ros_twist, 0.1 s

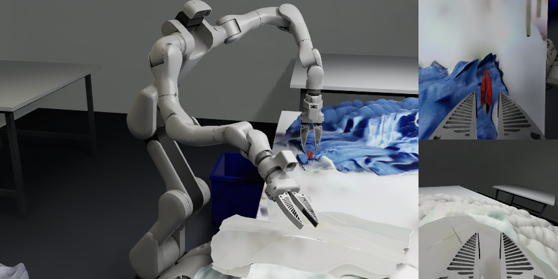R 755 -564 201, 77 -52 -37, -50 -85 16, 44. L 445 284 86, 3 -8 -100, -92 -39 0, 45. Base. Camera 1160 -1714 878, -50 80 -34, 85 53 0

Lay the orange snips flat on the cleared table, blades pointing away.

right_twist: {linear: {x: 0.000, y: 0.000, z: 0.000}, angular: {x: 0.00, y: 0.00, z: 0.00}}
right_gripper: {position: 0.047}
left_twist: {linear: {x: -0.001, y: 0.000, z: -0.021}, angular: {x: 0.00, y: 0.00, z: 0.00}}
left_gripper: {position: 0.047}
cmd_vel: {linear: {x: 0.000, y: 0.000}, angular: {z: 0.00}}
